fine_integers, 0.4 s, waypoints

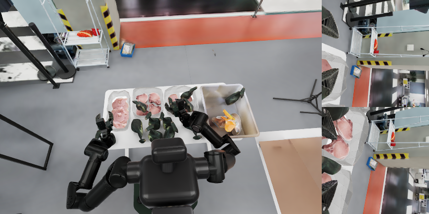R 549 -70 245, 86 33 -39, 36 -93 0, 72. L 455 422 282, 93 25 -27, 26 -97 -1, 57. Camera -132 31 1374, 49 -2 -87, -5 -100 -1
54911,-6976,24538,-24277,-4535,-16019,7215,45458,42215,28241,-23590,-3035,-17926,5688

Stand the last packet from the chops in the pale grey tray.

53806,7956,22934,-22671,-7816,-15528,7304,45461,42207,28238,-23591,-3035,-17926,5814
